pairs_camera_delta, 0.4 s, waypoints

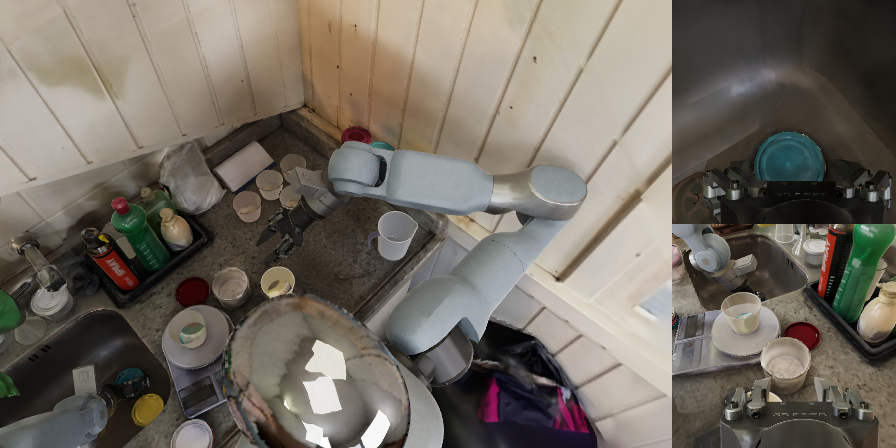R -161 64 969, -66 57 49, -30 -80 52, 49. L -533 407 1150, -11 9 99, 97 -20 13, 94. Camera 1200, 0 -55 -83

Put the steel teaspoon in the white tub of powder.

R: position x=+47 y=-4 z=+6 rotation rx=+1.3 ry=+5.0 rz=-3.3 grip=-14 | L: position x=+12 y=-14 z=-53 rotation rx=-0.1 ry=-0.2 rz=+0.0 grip=+1
